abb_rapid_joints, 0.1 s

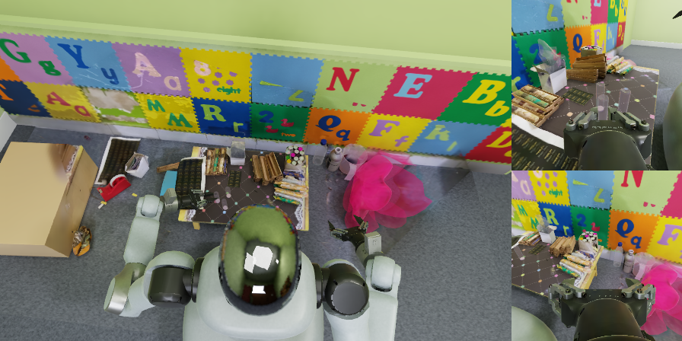R joints -120 76 71 137 18 -32 -37, 299 -323 214, 78 22 -58, 27 -96 1, 102. L joints 69 -55 -28 -82 -11 -1 65, 438 192 59, 38 -81 -45, -91 -42 0, 21. Camera -116 13 1342, 48 0 -88, 3 -100 2
T_ROB_R: MoveAbsJ [-119.7,75.7,70.8,136.9,18.2,-32.1,-37.2], vmax, fine, tool0;
T_ROB_R: g_MoveTo 101.8;
T_ROB_L: MoveAbsJ [69.3,-54.7,-28.3,-82.0,-11.4,-1.5,65.4], vmax, fine, tool0;
T_ROB_L: g_MoveTo 21.0;

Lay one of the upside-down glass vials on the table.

T_ROB_L: MoveAbsJ [69.5,-53.1,-29.0,-85.7,-11.9,2.0,66.0], vmax, fine, tool0;
T_ROB_L: g_MoveTo 8.3;
